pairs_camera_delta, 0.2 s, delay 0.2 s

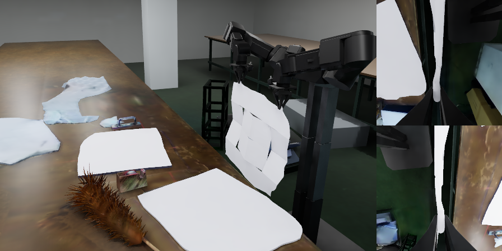R 275 -234 1800, -2 94 33, -95 9 -31, 9. L 398 -81 1465, -2 94 34, 94 -9 32, 8. Base. Camera 787, 0 -94 -34

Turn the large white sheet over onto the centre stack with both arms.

R: position x=+1 y=-4 z=-2 rotation rx=+0.0 ry=-1.0 rz=+1.0 grip=-4 | L: position x=+5 y=+0 z=+1 rotation rx=+0.2 ry=+0.3 rz=+0.3 grip=-5
